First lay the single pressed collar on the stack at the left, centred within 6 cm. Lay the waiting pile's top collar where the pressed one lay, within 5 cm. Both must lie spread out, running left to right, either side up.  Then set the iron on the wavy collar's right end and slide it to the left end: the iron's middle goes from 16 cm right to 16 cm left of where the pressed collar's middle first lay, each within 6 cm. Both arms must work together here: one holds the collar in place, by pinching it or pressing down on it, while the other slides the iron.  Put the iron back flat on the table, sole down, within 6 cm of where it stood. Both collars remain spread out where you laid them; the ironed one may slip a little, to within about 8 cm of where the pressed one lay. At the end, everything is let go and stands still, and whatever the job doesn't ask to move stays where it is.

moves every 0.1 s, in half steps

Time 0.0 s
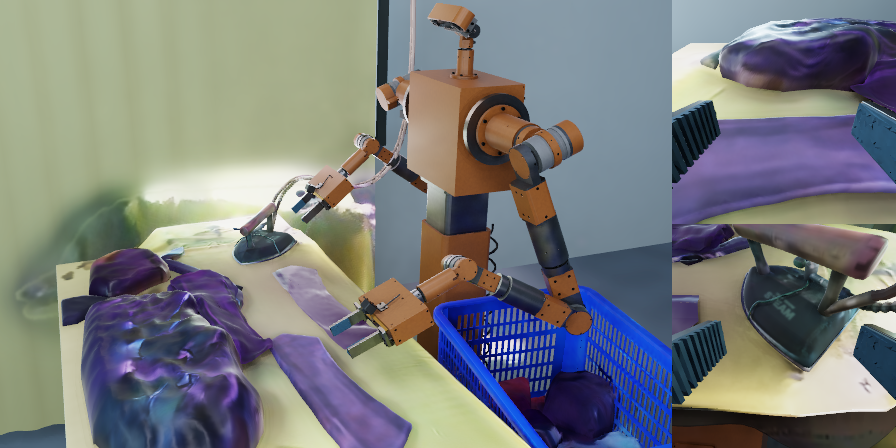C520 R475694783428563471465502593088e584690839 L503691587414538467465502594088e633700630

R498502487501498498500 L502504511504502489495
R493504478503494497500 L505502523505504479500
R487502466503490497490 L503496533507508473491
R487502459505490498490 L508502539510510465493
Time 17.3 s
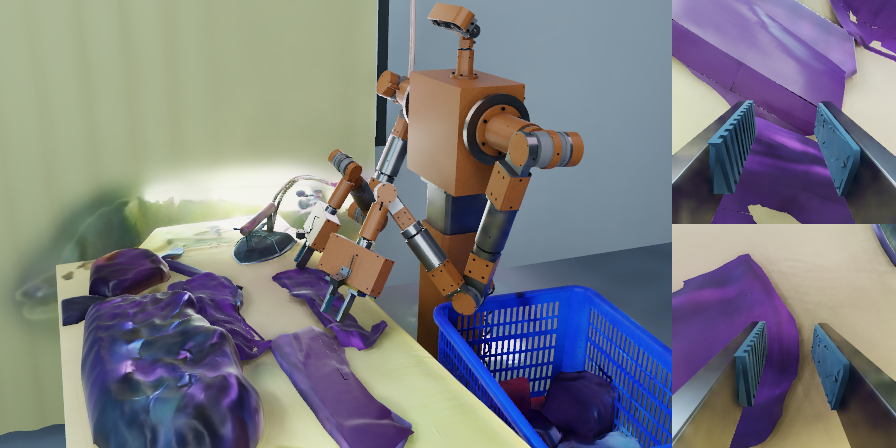C520 R477711732450586493486500599030e532700792 L496700635460588474430489571039e575696648

L410500532485530488505
L425502527487526489500
L447500518492518493500
L467498510495510496500
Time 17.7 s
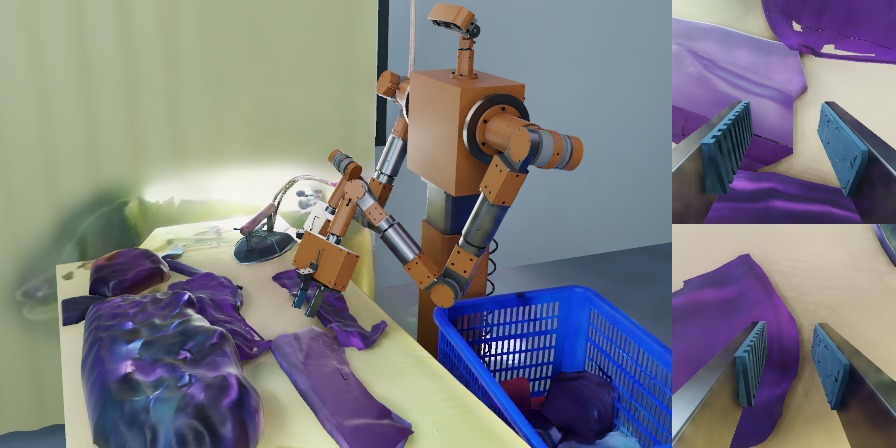C520 R477711732450586493486500599030e532700792 L482701640461588473442499582043e564691646

L486498504
L495500502
hold
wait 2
L500512500500502500494
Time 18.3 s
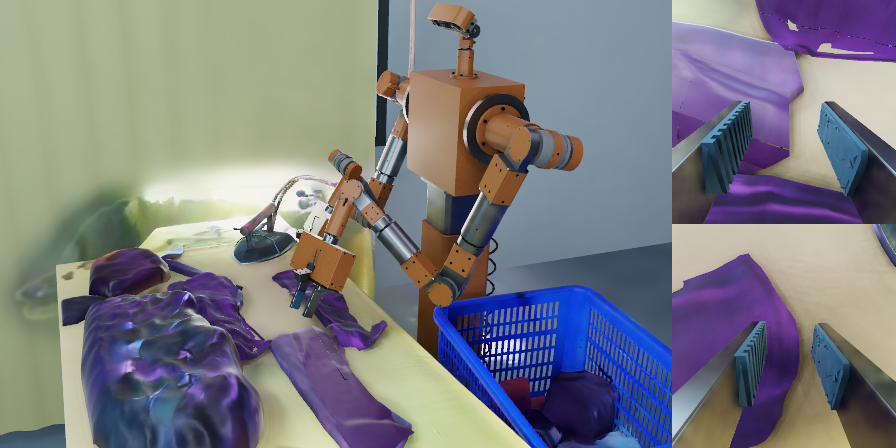C520 R477711732450586493486500599030e532700792 L480701641461588474444500583042e563691646

L501526498500502500494
L502534501500500500488
L503540499499500497490
L503536499501500498493
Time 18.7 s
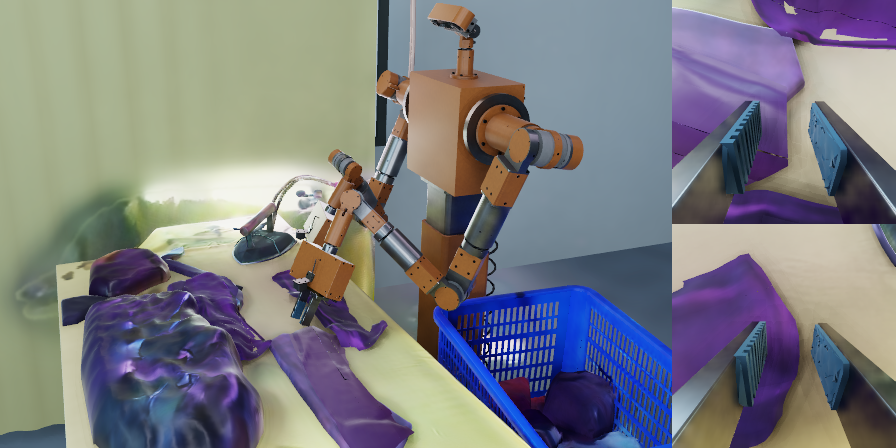C520 R477711732450586493486500599030e532700792 L480708641461588474444500583030e567692645

L501528498
L502518501
L502510501
L500504500500500500472
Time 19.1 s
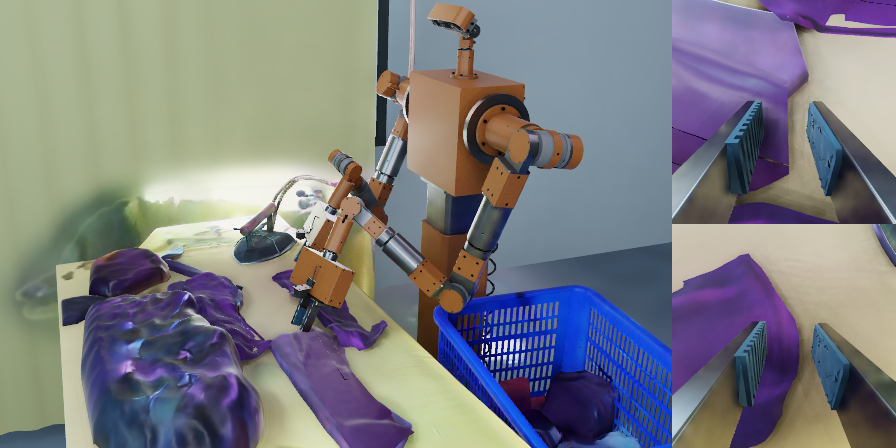C520 R477711732450586493486500599030e532700792 L480711641461588474444500583023e569693645

L500502500498500499472
L500500500498500499482
L500500500500500500493
L500500500500500500493
L500500500500500500493
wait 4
L494496498
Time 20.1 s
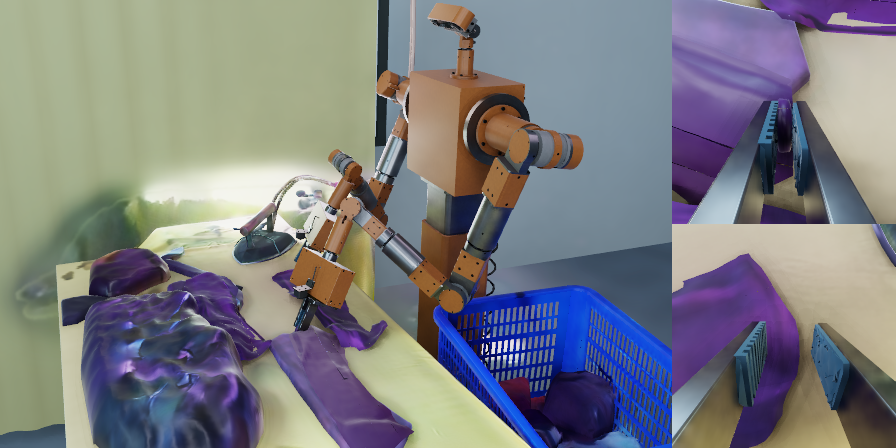C520 R477711732450586493486500599030e532700792 L480711641462588474444501583008e568693645

L491490497500496500493
L480488491500492500493
L472488488500492500493
L467492486500490500493
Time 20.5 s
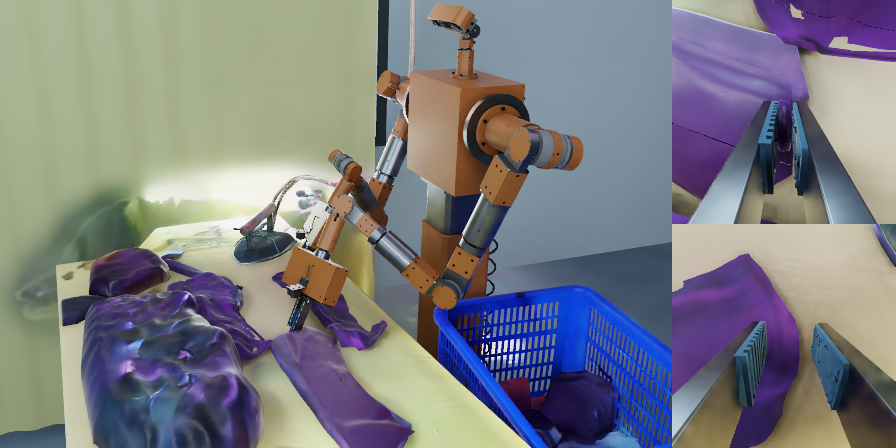C520 R477711732450586493486500599030e532700792 L476710638464589471440501580008e564691645

L464496487500490500493
L469502487500492500493
L476506490499492502493
L487506493
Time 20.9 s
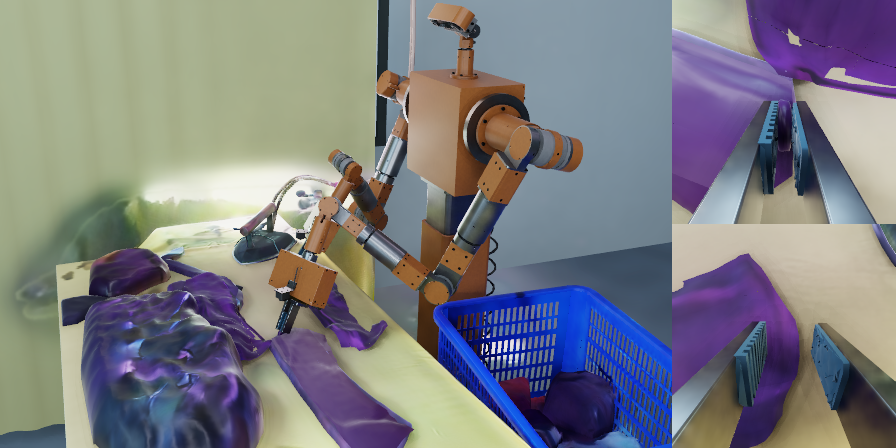C520 R477711732450586493486500599030e532700792 L471710636465588469435501576008e560689646

L492504497
L496502499502500501523
L500500500500500500523
L500500500500500500516
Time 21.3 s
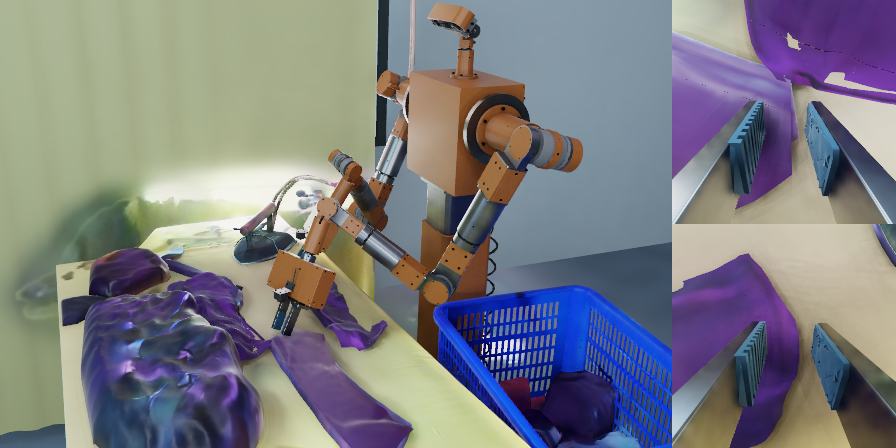C520 R477711732450586493486500599030e532700792 L470711636465588469435501576028e560688646

hold
hold
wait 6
R496474505500496500507 L509484499
R495450509500494500507 L516468497502500501500
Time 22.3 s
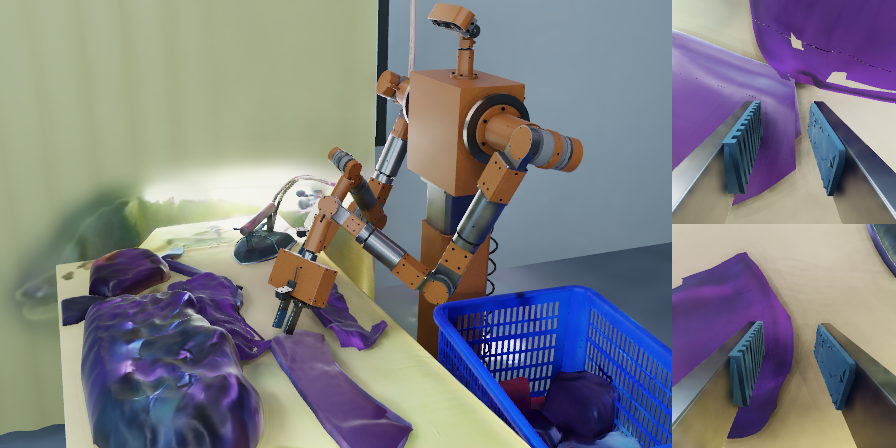C520 R477708734451587493484499599035e529699791 L471709635465589469434500575030e560689646

R481434517500484500511 L531464496507502505500
R476430527500474500508 L544466494513504507500
R464436542499466502511 L561478494516506510492
R458440553500458500507 L577488491517506512492
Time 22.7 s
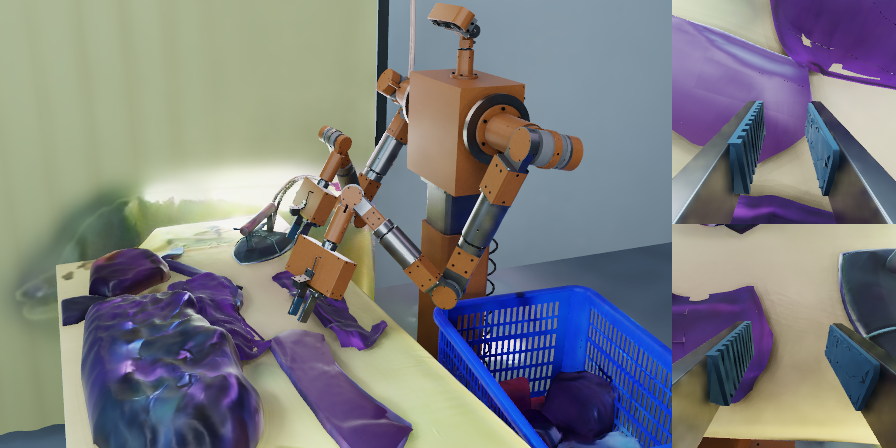C520 R472695740455587481461500592050e517696794 L481701634458588479437488577025e566692645

R453442562500456500510 L586496490519506511490
R453444562500456500507 L584496489521508512493
R451452568500456500508 L581500488519508511491
R448456571500454500505 L578506489518506510493
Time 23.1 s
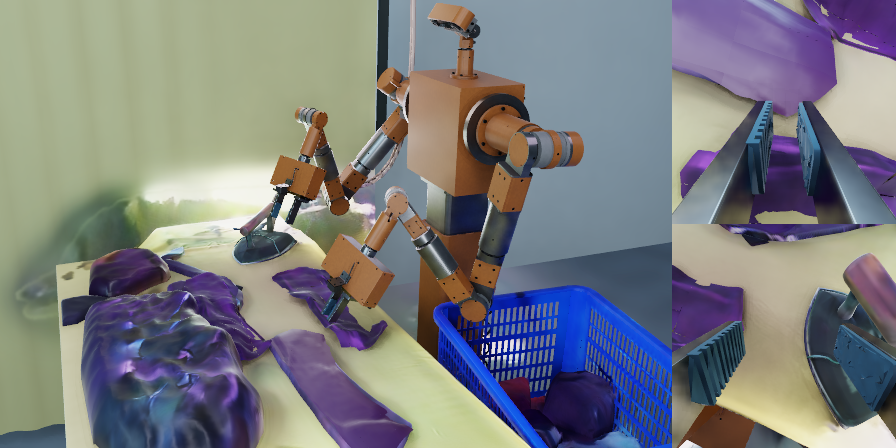C520 R463684753465588467431500572062e503690807 L499700633449586495444471578014e583699643

R443468579503454499500 L572512489516504508493
R439476584503456499500 L567516490514504507495
R445486578500464500500 L553518493513504507500
R453494568500470500500 L542520494509504503500e564506510
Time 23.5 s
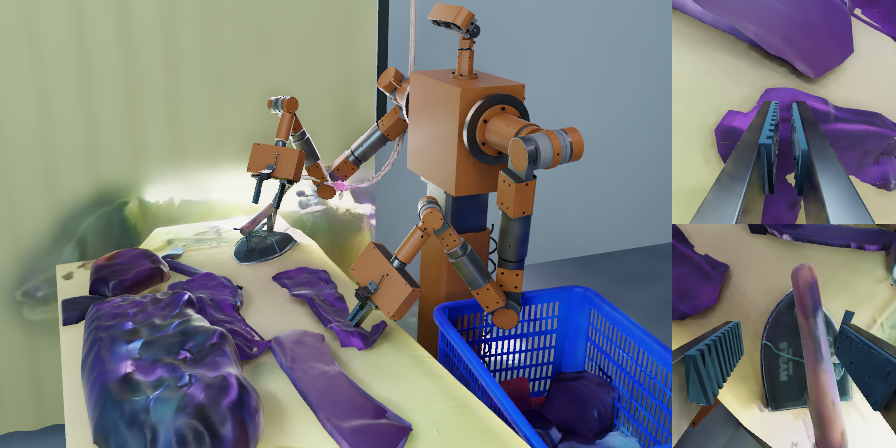C520 R451680769478588458411500547063e496683823 L511704631445583506448460576008e599702642

R468498548501478498500 L529514495506502502492e545504511
R481498531503488499500 L518508498504500501492
R491498514500494500500 L509504499
R497500503 L504502499
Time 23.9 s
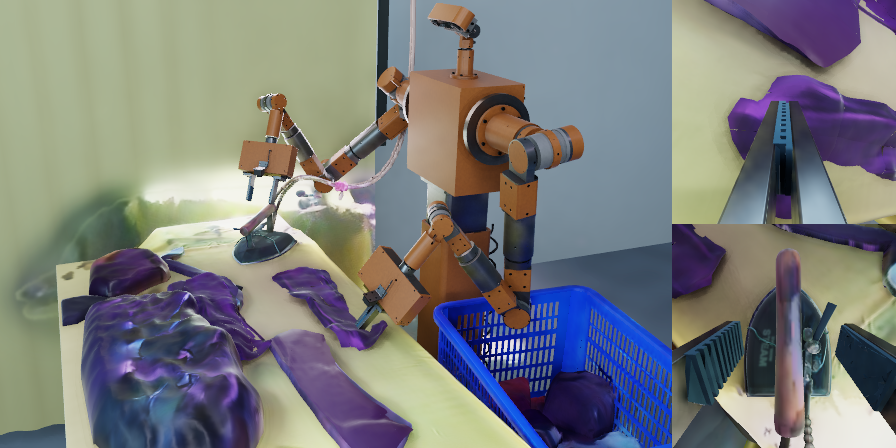C520 R448680774482588457408500539063e494681829 L514705631444582508449458575000e604702643

hold
hold
hold
R502514505500498500500 L503508497
R506530508 L509514493
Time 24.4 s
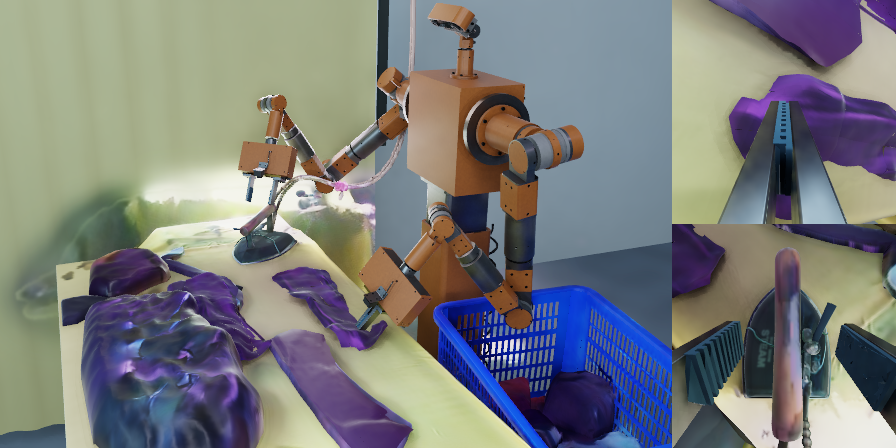C520 R448681774482588456407500538063e496682830 L515706630444582508449458575000e606702643

R507546509502496501495 L511520493
R506550508502496501495 L510524495
R504544506501498498493 L507522498
R504538501501500498494 L503520499
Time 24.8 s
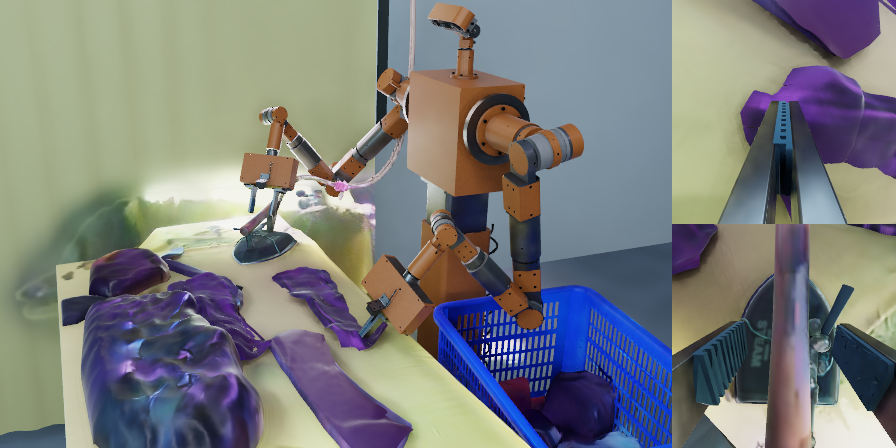C520 R448690776482588456407499536057e503685833 L516710629444582508449458575000e612703643

R502526501501500498490 L500518500
R502514501500500500492 L502516501
R502506501500500500493 L502512501
R502502501500500500495 L503508499
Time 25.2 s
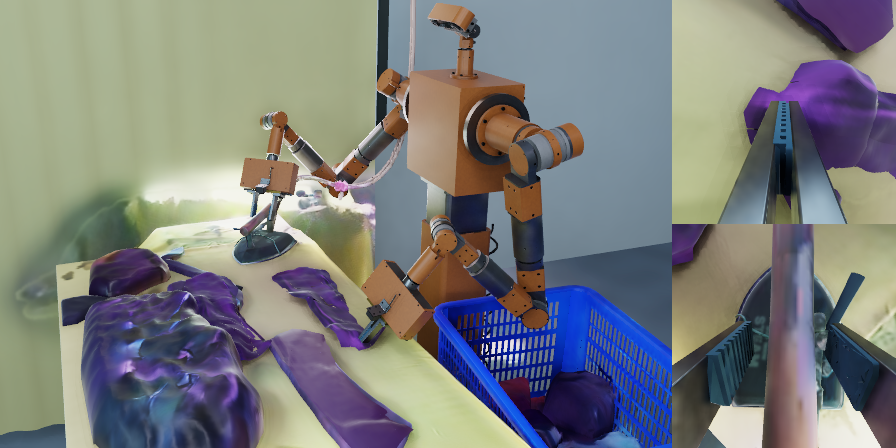C520 R448693776483588456407500536048e505686834 L516713629444582508449458575000e614702643

R500500500500500500460
R500500500500500500460 Le502498511
R500500500500500500463 Le500498511
R500500500500500500471
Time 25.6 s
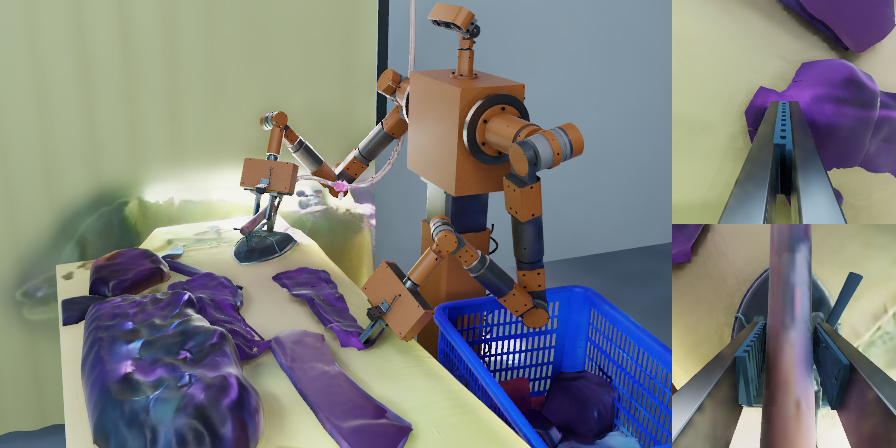C520 R448693776482588456407499537030e505686834 L516713629444582508450458575000e615702644

R500500500500500500471
R500500500500500500471
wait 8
R500482500
R503466499
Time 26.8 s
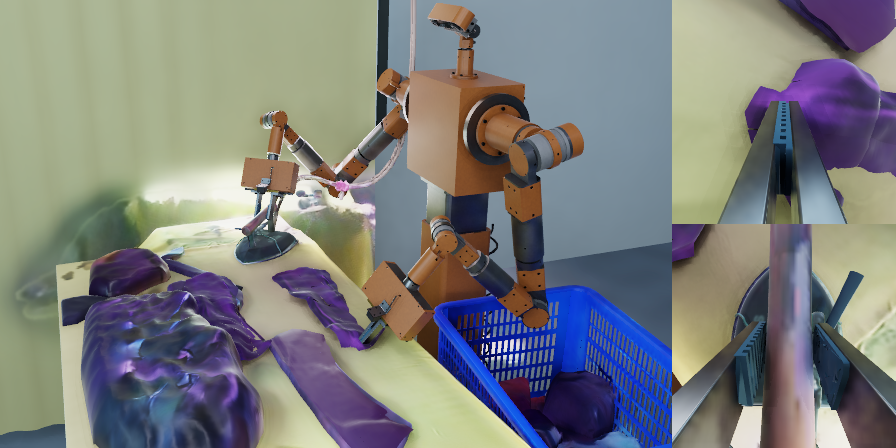C520 R450692777484589458407501536030e504686833 L516713629444582508450458575000e615702644

R512454483
R518442468
R532454445497502501490
R547468427
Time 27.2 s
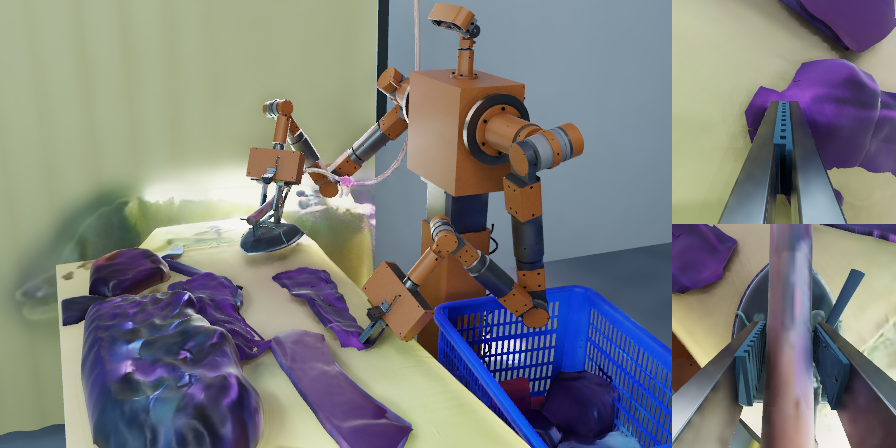C520 R456683769484589458407501537030e498684825 L516713629444582508450458575000e615702644

R561482411497502501490
R563490405 L500502500
R565496406497502501490
R565496406
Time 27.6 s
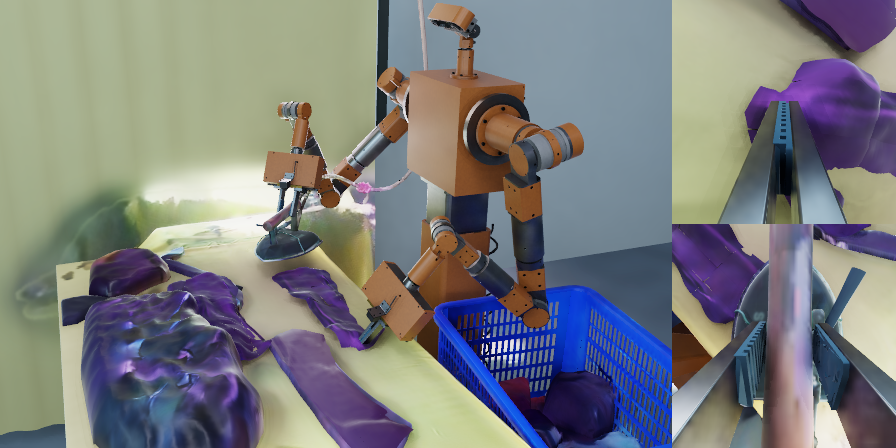C520 R469682750483589458408501540030e498687808 L516713629444582508450458575000e615702644

R568498403496502501490
R567500407 L500502500
R556512424 Le502498511
R548522434498500499490 Le502498511
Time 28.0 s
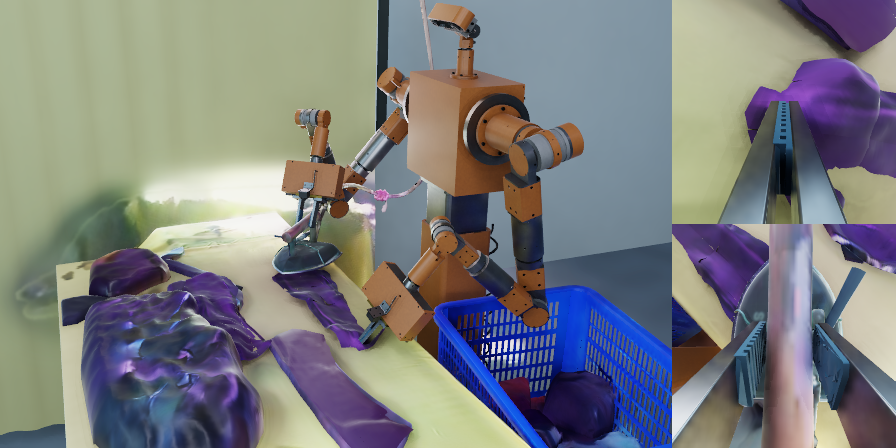C520 R482684732482588457409501541030e504690794 L516713629444582508450458575000e615702645

R530530457
R521534471
R511526487
R506518496
